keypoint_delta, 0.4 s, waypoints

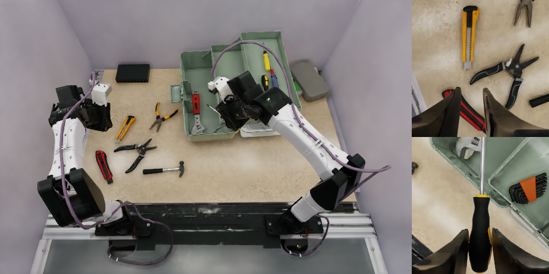R 86 715 458, -39 81 43, 68 -7 73, 26. L -366 788 495, 16 77 61, 97 0 -26, 28. Camera 972, 0 88 48, 100 0 0

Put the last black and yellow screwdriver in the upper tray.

R593467569548484567521488516 L500500500505500499496500501
